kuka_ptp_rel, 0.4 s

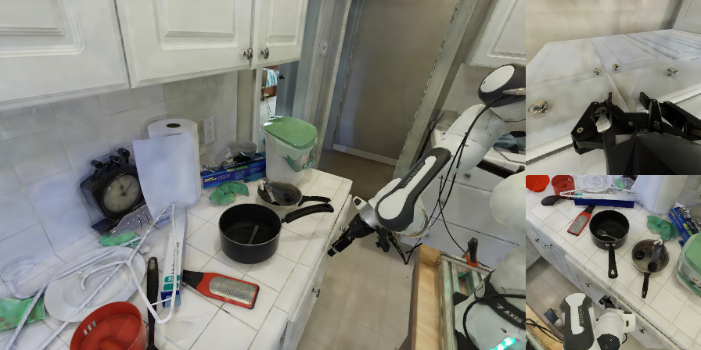R joints -86 55 33 -148 -23 196 -35, 384 -166 -97, 45 28 -85, 1 95 32, 62. Camera 315 551 585, 40 -76 -51, -86 -50 7

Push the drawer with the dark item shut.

PTP_REL {A1 2.04, A2 0.52, A3 0.30, A4 1.96, A5 0.88, A6 -0.57, A7 0.81}
GRIP(61.9)
